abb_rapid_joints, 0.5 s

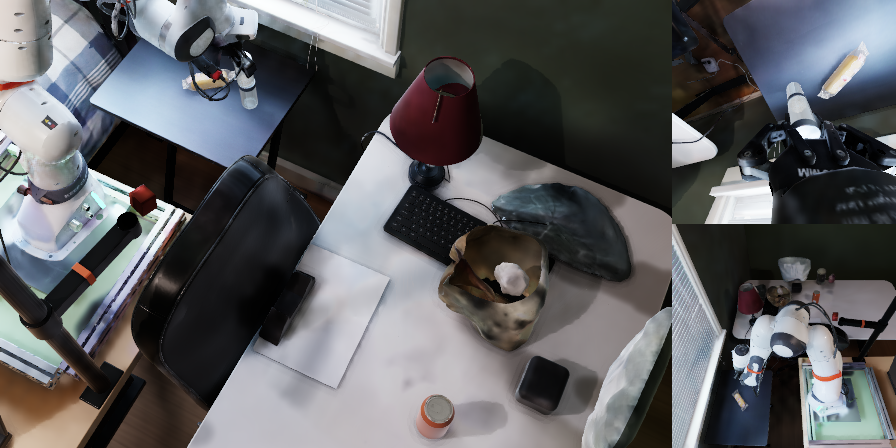R joints -14 19 -5 -145 -5 180 10, 160 487 14, 10 24 -97, -92 39 0, 44. Camera 907 -527 1541, -20 42 -88, 90 44 0
MoveAbsJ [-13.8,18.8,-4.7,-145.5,-5.5,179.7,10.1], vmax, fine, tool0;
g_MoveTo 43.7;

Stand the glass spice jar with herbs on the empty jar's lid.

MoveAbsJ [-13.8,18.9,-4.7,-145.3,-5.5,179.7,10.1], vmax, fine, tool0;
g_MoveTo 84.0;
